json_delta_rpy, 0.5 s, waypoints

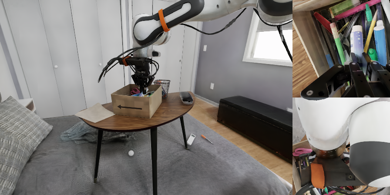R 664 250 98, 1 0 -100, 93 38 1, 15. Camera 32 611 298, 82 -49 -30, -52 -85 -3

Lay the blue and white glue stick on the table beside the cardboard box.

{"arm": {"position": {"x": -1.1, "y": -2.9, "z": 47.4}, "rotation": {"roll": 0.5, "pitch": 0.8, "yaw": 0.1}, "grip": 0.00}}
